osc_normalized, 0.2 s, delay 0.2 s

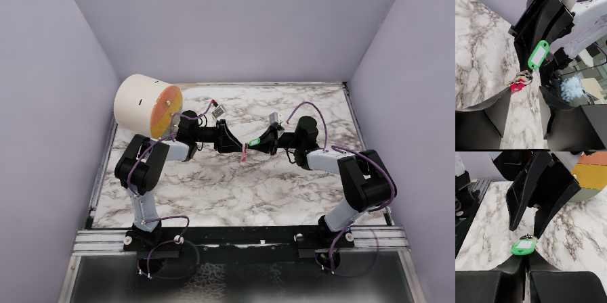R 293 -48 188, 5 100 -1, 100 -5 -2, 2. L 297 -3 180, -7 -100 0, -76 5 65, 44. Camera -173 44 954, 50 -1 -87, -2 -100 0

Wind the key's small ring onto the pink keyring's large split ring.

[0.000, 0.000, 0.000, 0.000, 0.000, 0.000, 1.00, 0.003, -0.035, 0.004, 0.000, 0.000, 0.000, 0.01]
